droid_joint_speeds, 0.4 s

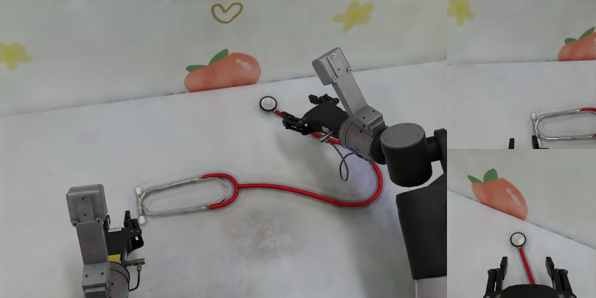R joints 12 3 -1 -91 -17 45 33, 572 -139 78, 72 33 -61, 41 -91 0, 58. L joints 25 -1 1 -125 3 47 -3, 409 216 77, 79 -2 -61, -2 -100 0, 27. Camera 131 82 827, 45 -7 -89, -16 -99 0

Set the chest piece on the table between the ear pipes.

[0.10, 0.03, -0.16, 0.17, 0.18, -0.02, -0.19, 0.19, 0.04, 0.08, 0.17, 0.02, -0.19, -0.05, 0.32, 0.62]
